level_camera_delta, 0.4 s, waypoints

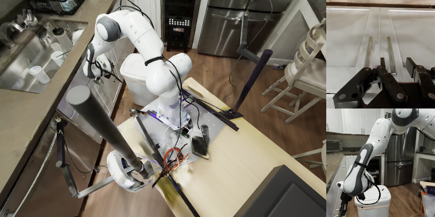R -541 1008 841, -36 93 4, -13 -1 -99, 44. Camera 765, 0 87 49, 100 0 0

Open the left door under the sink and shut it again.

R494504504500502499457
